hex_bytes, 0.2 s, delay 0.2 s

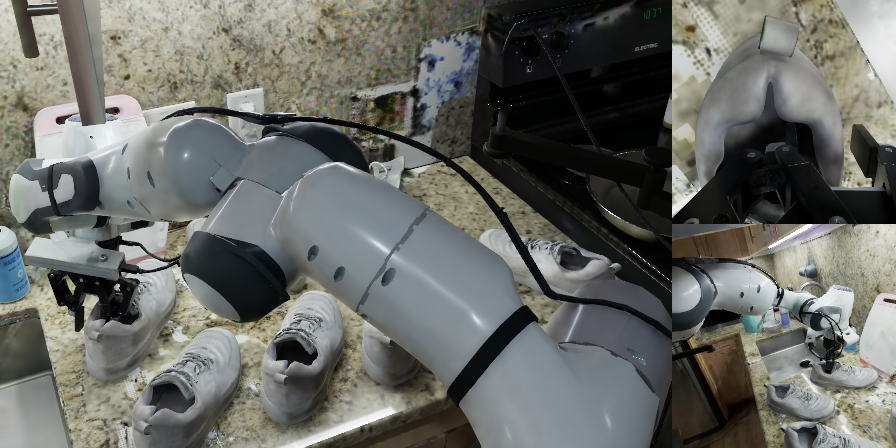R -383 841 933, -13 97 -19, -98 -10 16, 45. Camera 883, 0 57 82, 100 0 0

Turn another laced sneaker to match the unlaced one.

7FB7C26B18048007EC7C2
